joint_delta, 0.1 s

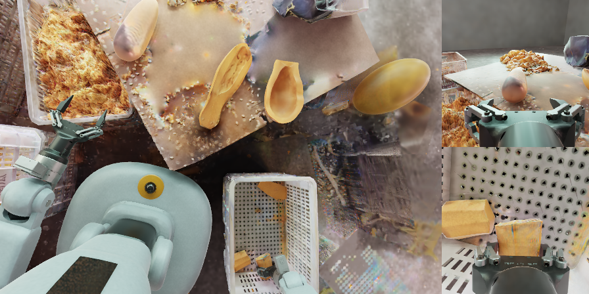R joints -68 17 -58 62 61 -3 -15, -80 -600 57, -21 3 -98, 44 -89 -12, 69. L joints 104 -78 -33 -128 -11 13 4, 423 212 446, 96 -13 -25, -13 -99 1, 102. Camera 344 -112 1162, 7 -12 -99, 26 -96 14

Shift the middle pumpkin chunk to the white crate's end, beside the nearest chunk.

R475515543478483496492459
